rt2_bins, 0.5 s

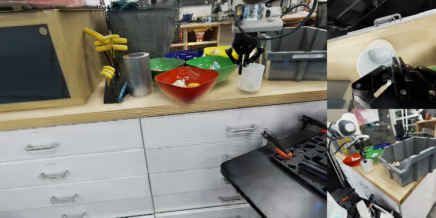R 392 39 78, -2 -1 -100, 58 81 -2, 7. Camera -103 572 305, 81 -33 -48, -42 -91 -7

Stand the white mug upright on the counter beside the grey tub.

0 128 128 128 128 128 128 121
